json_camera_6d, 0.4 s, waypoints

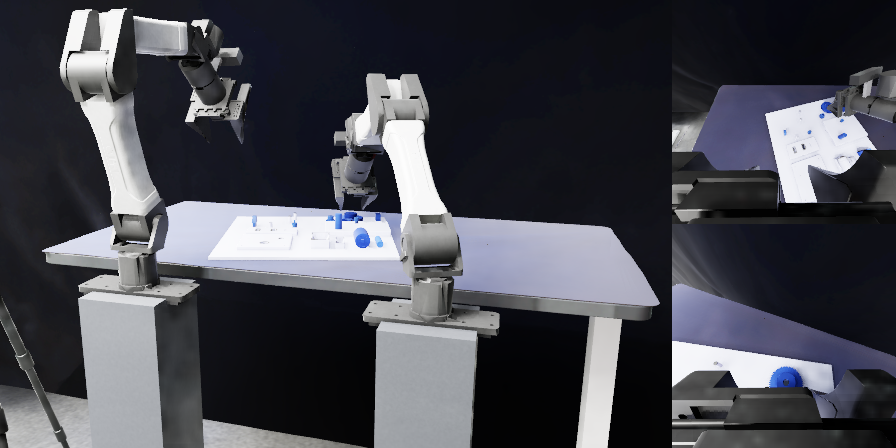R 40 -44 1519, -14 41 90, 99 -3 16, 52. L -241 -186 1320, 22 48 85, 96 4 -27, 73. Camera 343, 0 -98 -22
{"right": {"position": [0.040, -0.044, 1.519], "rotation": [-0.097, -0.911, 0.402, 0.986, -0.032, 0.163], "gripper": 0.052}, "left": {"position": [-0.241, -0.186, 1.320], "rotation": [0.167, -0.879, 0.448, 0.961, 0.043, -0.274], "gripper": 0.073}}

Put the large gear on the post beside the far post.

{"right": {"position": [0.041, -0.031, 1.539], "rotation": [-0.092, -0.911, 0.403, 0.987, -0.030, 0.158], "gripper": 0.052}, "left": {"position": [-0.241, -0.186, 1.320], "rotation": [0.167, -0.878, 0.448, 0.961, 0.043, -0.274], "gripper": 0.073}}
